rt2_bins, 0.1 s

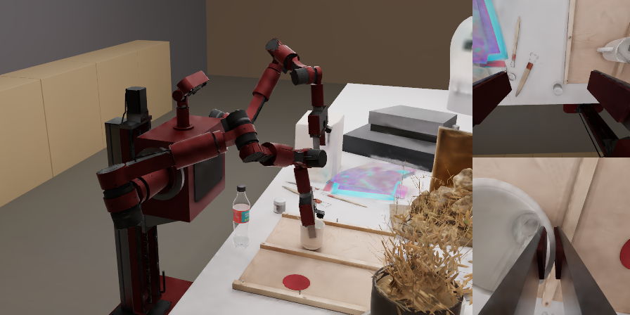R 472 103 79, 21 4 -98, 23 -97 0, 7. L 414 423 295, 9 1 -100, 0 -100 -1, 92. Base. Head 1 47. Camera 813 -1524 962, -34 88 -34, 93 36 0

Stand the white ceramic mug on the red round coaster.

0 129 126 136 128 128 128 255 128 128 128 128 128 128 1 128 128 128 128 128
